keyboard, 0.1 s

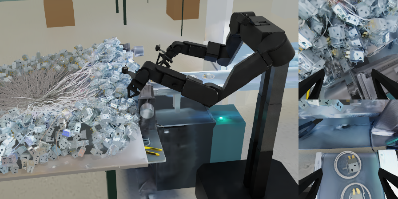R 62 960 2210, -66 75 -7, -12 -1 99, 99. L -83 863 1668, -44 85 29, 33 -15 93, 81. Camera 1031, 0 48 88, 100 0 0

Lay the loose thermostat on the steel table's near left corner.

L> a3 w3 l1
